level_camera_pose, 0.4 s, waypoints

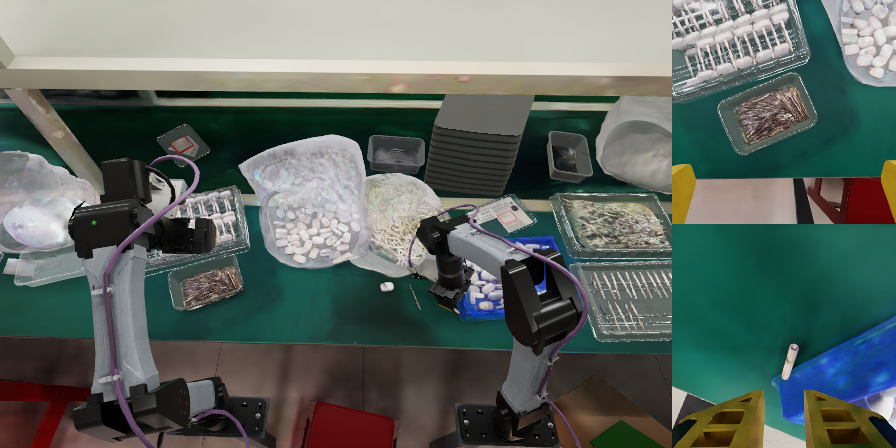R 279 923 375, 24 95 -21, 64 1 77, 16. L -302 647 395, 1 88 47, 100 0 -2, 93. Camera 965, -1 84 54, 100 1 0
R570731344524595479564501577016 L425662349501588547600500498093

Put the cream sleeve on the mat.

R570736345529593480556500583015
